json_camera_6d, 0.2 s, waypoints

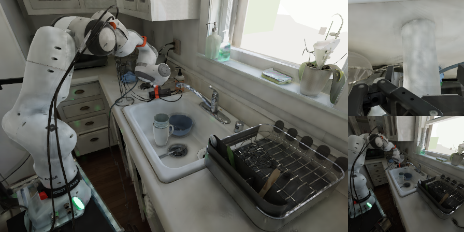R -160 -189 1240, -32 11 94, -92 22 -34, 88. Camera 589, 0 -84 -55
{"arm": {"position": [-0.160, -0.189, 1.240], "rotation": [0.241, 0.970, -0.033, -0.915, 0.215, -0.341], "gripper": 0.088}}

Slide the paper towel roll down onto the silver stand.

{"arm": {"position": [-0.159, -0.190, 1.249], "rotation": [0.232, 0.971, -0.057, -0.926, 0.202, -0.318], "gripper": 0.088}}
